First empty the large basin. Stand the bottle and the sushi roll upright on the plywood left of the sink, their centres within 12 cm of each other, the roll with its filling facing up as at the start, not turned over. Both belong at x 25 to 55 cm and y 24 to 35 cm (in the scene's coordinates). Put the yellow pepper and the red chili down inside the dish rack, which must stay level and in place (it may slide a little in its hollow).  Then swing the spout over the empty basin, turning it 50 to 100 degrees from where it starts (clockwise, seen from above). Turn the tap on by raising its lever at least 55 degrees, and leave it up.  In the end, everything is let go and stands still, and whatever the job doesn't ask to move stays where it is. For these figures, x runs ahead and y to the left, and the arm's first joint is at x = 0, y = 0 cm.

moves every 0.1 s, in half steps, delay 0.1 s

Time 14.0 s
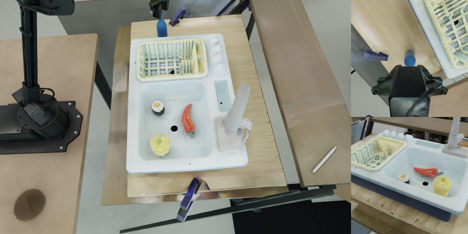C562 R486618397501600501543499590033

R522456436506520494500
R527464432506520494500
R524484425505524496500
R523494424508526495500
R522494421508526495500
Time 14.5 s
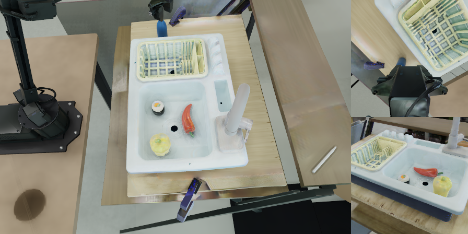C562 R489610384504600504555495583033

R516492446507520497500
R515498448506520494513
R516504439507524493513
R515504431508528495507
R519502422509530494500
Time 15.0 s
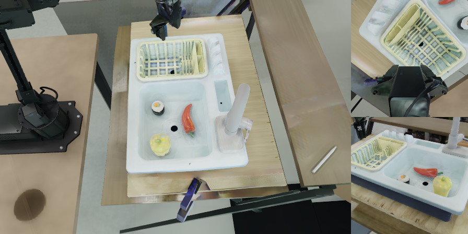C562 R493612370509599506569490572045

R517506421507530493500
R516506427506528494500
R516506427507530493500
R515508424505532492500
R513506428504528493500
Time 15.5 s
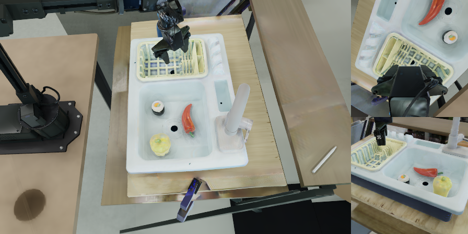C562 R496615353516598508582483554045

R514508426505528492500
R514512423505530492500
R512512422504530493500
R509514423504528493500
R509516423504526493500
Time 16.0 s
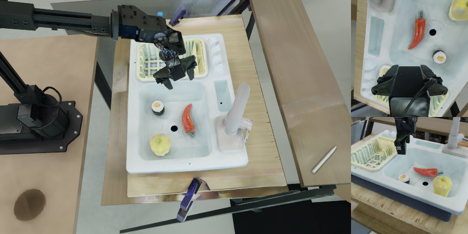C562 R499619336523597506591477535045

R508518424504526493500
R508512443503520495500
R504516453502516497500
R504518460502514497500
R502518463502512497500
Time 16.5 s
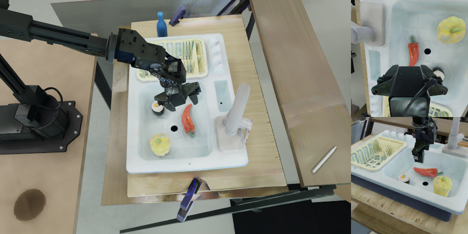C562 R501622322529596503594471519045

R502518468502512497500
R500514474501510498500
R501508484
R502510489
R500514493
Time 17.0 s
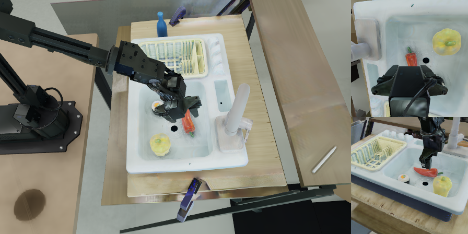C562 R501625317531595502594469513045

R500516493
R500514493501504498500
R500516493
R500512493
R499506494
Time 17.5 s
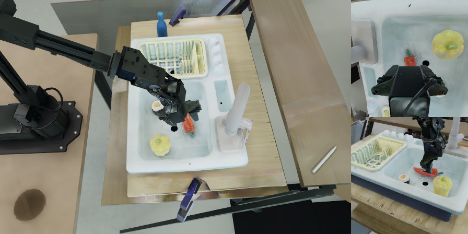C562 R501628316531595501594469512045

R500502496
hold
hold
hold
hold
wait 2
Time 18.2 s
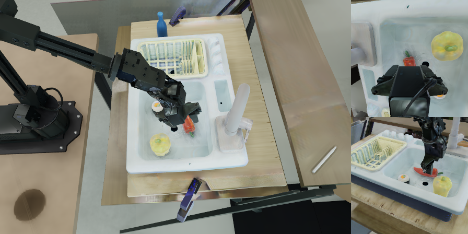C562 R501629316531595501594469510045

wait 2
R504512505
R508524510
R507530512
R506528513
R505522510
R503518507
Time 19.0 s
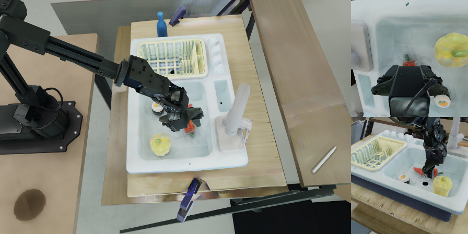C562 R503634316532595501594468510045

R501512506
R501510506
R502506504
R501506506
R501504506500500500460
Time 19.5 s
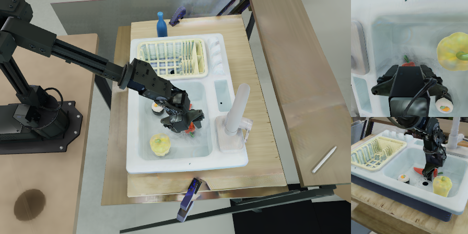C562 R504636316532595501594469511045

R501500506500500500460
R500500504500500500468
R500500504502500501476
R500500504502500501476
R501498503500500500476
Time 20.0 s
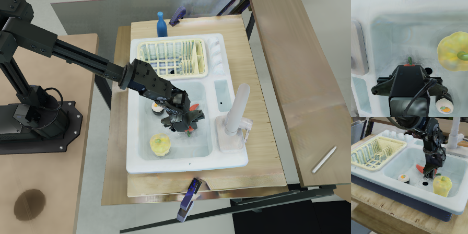C562 R504637316532595501594468511024

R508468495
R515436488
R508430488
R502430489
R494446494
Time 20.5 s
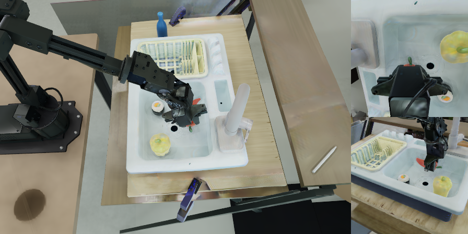C562 R504630317530596502595470511024

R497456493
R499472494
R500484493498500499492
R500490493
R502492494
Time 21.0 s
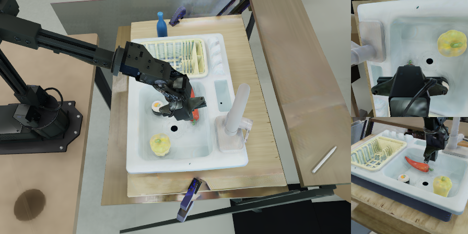C562 R504624317530595503595470511000

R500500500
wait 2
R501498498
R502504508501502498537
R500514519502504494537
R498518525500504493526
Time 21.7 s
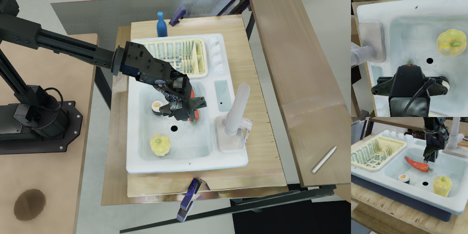C562 R504624317531595502595469508020

R498520529500504493507
R499510521
R499510516498498496500
R499510516496500495500
R498512518498500496500
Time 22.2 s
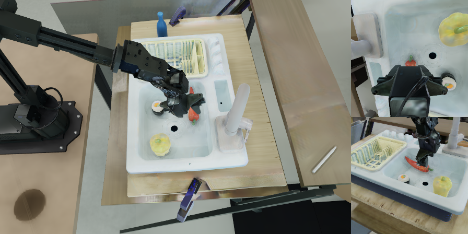C562 R504627322536593502593464504036

R499508513
R499508509498500499500
R498510511497502498500
R499510513498500496500
R499510516
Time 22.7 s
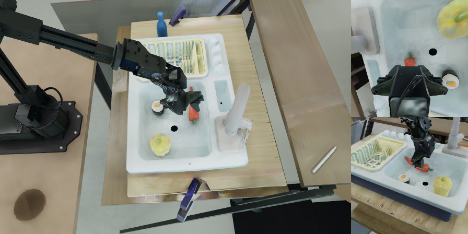C562 R504629324538592500592462502036

R500510512499500497500
R498506506
R499504502
hold
hold
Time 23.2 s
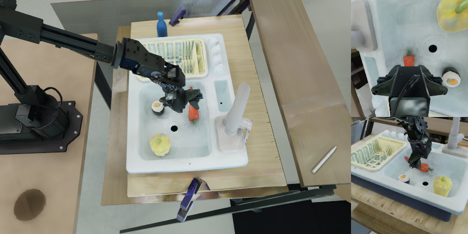C562 R504630326540592500592460501036

R509514501497496501500
R515522503
R515520503
R513520501
R517512499
R517510499
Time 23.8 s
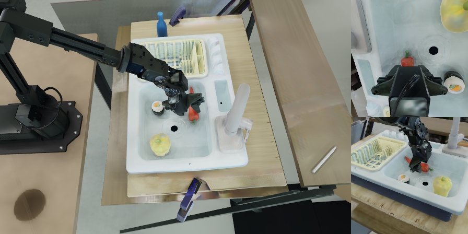C562 R505635326538593500593462502036

R512508500
R509508501
R512508500
R512508500497498498493
R509508501497498498493
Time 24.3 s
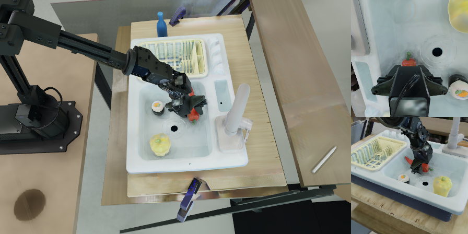C562 R507637326538593500592462503035

R506502502499498497466
R506500502501498498470
R504500500500500500476
R504500500500500500476
R504498500500498500477
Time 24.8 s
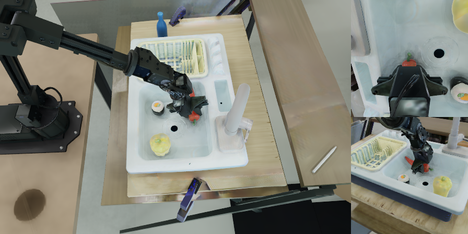C562 R507638326539592499592461503024

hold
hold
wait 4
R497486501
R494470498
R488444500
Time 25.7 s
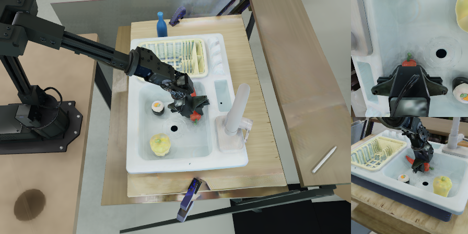C562 R508637326539592499592461503023

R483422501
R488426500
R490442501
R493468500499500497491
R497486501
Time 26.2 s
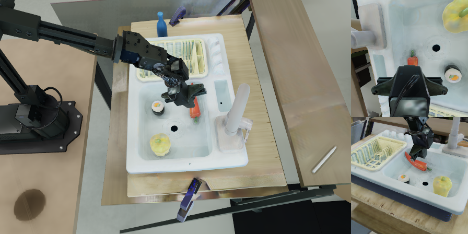C562 R505625326539592499592461503000

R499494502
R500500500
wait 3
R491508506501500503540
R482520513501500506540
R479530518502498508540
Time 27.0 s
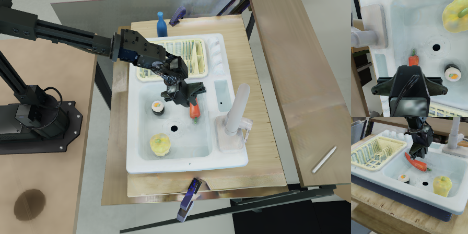C562 R505624326539592499592461503020

R477536521501496510525
R479542518499498509512
R486538515
R490530508500498504500
R495526504
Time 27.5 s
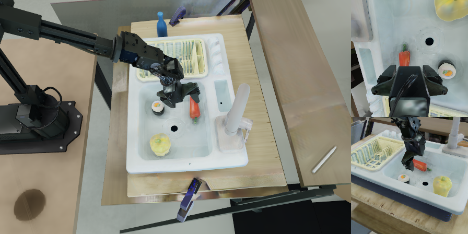C562 R502630330535594501594465504055

R501526503
R499522502
R499518502
R499520502
R500520500
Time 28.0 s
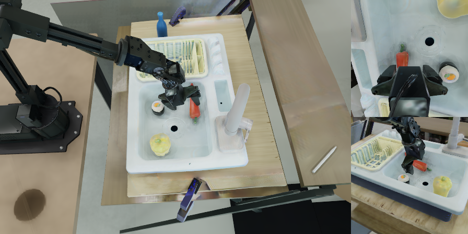C562 R502634331535594501594465505055

R503512499
R507504500
R506500502
R503502499
R506498499
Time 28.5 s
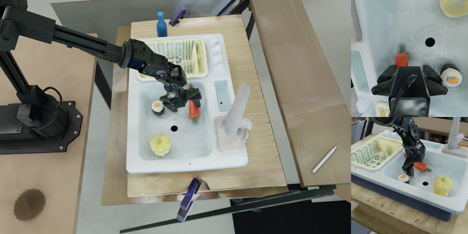C562 R503636331534594501594466505055

hold
hold
hold
hold
R499504494500500507500
R498506489499500513500
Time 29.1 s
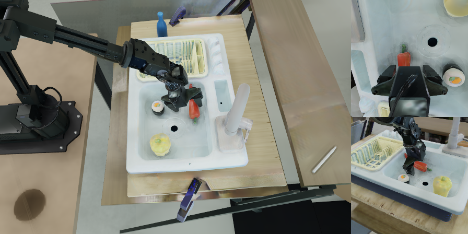C562 R504636331534594501594466505055

R499506487501502510500
R495506492501504510500
R491504492500506514500
R492504490501506517500
R491508487501506517500
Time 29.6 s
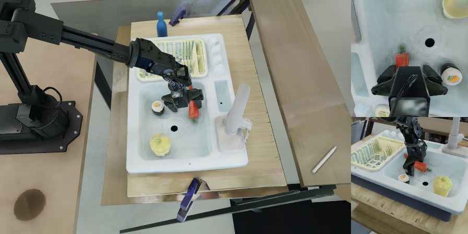C562 R503637330524597500597476505055

R491508485501508517500
R490506486501508517500
R491506487501506517500
R491506487502508515500
R492506490503506514500
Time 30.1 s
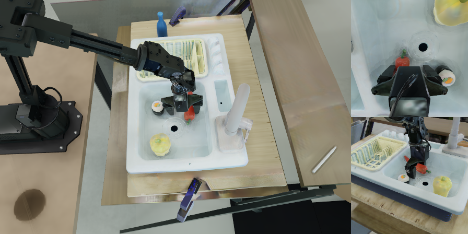C562 R501638328509600498600491502055

R493506493502506511500
R498504496503506507500
hold
hold
hold
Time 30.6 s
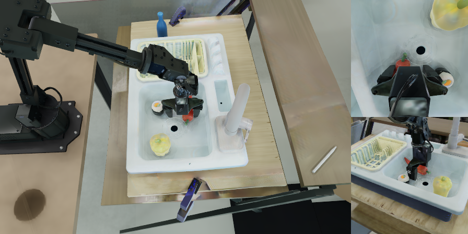C562 R500639326503600498600497501055

hold
hold
hold
hold
hold
